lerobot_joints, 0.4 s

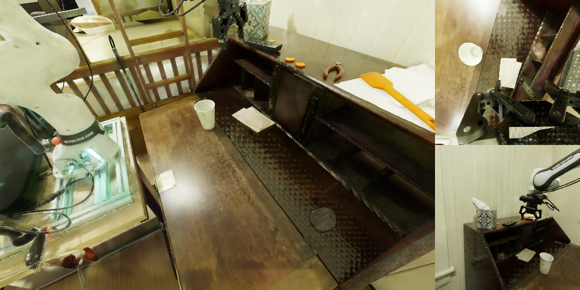R joints -42 2 41 -118 0 128 71, 592 -12 312, 13 2 -99, 94 31 13, 88. Camera 238 -633 526, 25 65 -72, 89 -45 -8
{"j1.pos": -42.0, "j2.pos": 1.9, "j3.pos": 40.7, "j4.pos": -117.7, "j5.pos": 0.0, "j6.pos": 127.8, "j7.pos": 71.1, "grip.pos": 100}

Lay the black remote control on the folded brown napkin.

{"j1.pos": -35.8, "j2.pos": 17.9, "j3.pos": 40.3, "j4.pos": -96.1, "j5.pos": -11.8, "j6.pos": 114.3, "j7.pos": 81.1, "grip.pos": 100}
